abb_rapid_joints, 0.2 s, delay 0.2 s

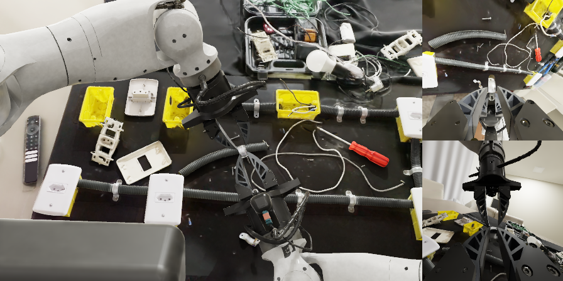R joints -44 -28 -26 -115 17 -24 -69, 372 -131 159, 93 37 5, 34 -89 31, 13. L joints 3 -81 13 -62 154 28 67, 403 -114 175, -31 -44 -84, 35 -88 33, 29. Camera 29 -79 819, 50 3 -86, 5 -100 0
T_ROB_R: MoveAbsJ [-44.4,-27.6,-26.5,-115.1,16.5,-23.8,-69.2], vmax, fine, tool0;
T_ROB_R: g_MoveTo 13.0;
T_ROB_L: MoveAbsJ [2.6,-81.4,12.7,-61.7,154.2,27.8,66.8], vmax, fine, tool0;
T_ROB_L: g_MoveTo 29.1;

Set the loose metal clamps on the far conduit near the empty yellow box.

T_ROB_R: g_MoveTo 6.2;
T_ROB_L: MoveAbsJ [3.2,-81.9,13.1,-61.7,154.8,27.5,66.1], vmax, fine, tool0;
T_ROB_L: g_MoveTo 30.0;
